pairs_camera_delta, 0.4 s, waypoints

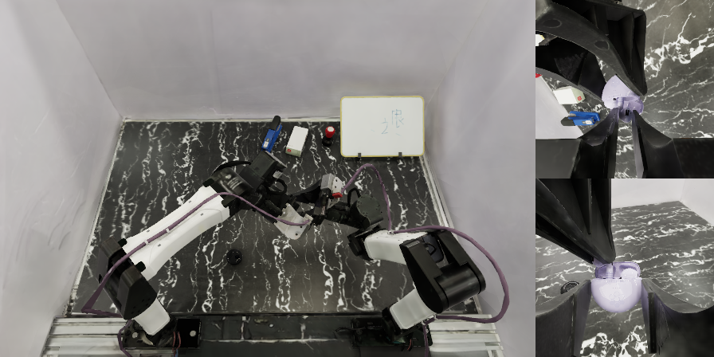R 59 69 882, -96 -27 3, 25 -82 51, 50. L 34 70 853, 56 32 76, -54 84 4, 13. Camera 975, 0 -54 -84

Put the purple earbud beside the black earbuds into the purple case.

R: position x=+0 y=+0 z=+0 rotation rx=-0.2 ry=-0.2 rz=-0.3 grip=-11 | L: position x=+5 y=+1 z=+6 rotation rx=+3.2 ry=+2.4 rz=+2.9 grip=-5
